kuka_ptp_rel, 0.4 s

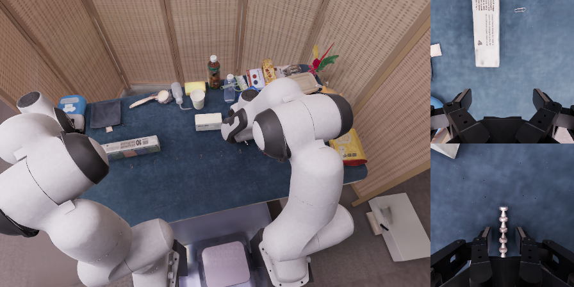R joints 12 23 -3 -137 3 161 -61, 489 -172 19, 0 -1 -100, 39 -92 1, 35. L joints 19 6 13 -133 -2 138 73, 437 522 165, -1 0 -100, -100 -10 1, 85. Camera -83 4 1101, 46 -3 -89, -10 -99 -2

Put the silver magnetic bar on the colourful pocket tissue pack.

R: PTP_REL {A1 -0.13, A2 0.11, A3 0.13, A4 0.24, A5 0.09, A6 -0.34, A7 -0.35}
R: GRIP(0.2)
L: GRIP(84.6)
